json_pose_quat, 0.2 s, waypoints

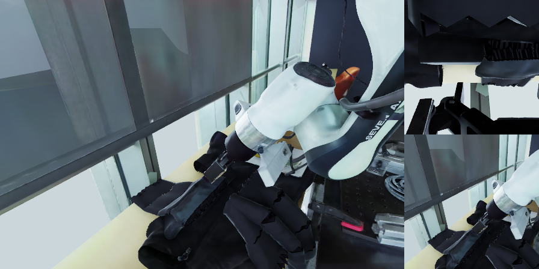R 595 198 121, 63 -1 -78, 1 100 -1, 89. Camera 341 578 444, 54 -73 -41, -82 -56 -9
{"arm": {"position": [0.595, 0.198, 0.121], "rotation": [0.332, 0.004, 0.943, -0.004], "gripper": 0.089}}

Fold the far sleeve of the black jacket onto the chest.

{"arm": {"position": [0.595, 0.209, 0.126], "rotation": [0.331, -0.002, 0.944, 0.001], "gripper": 0.088}}
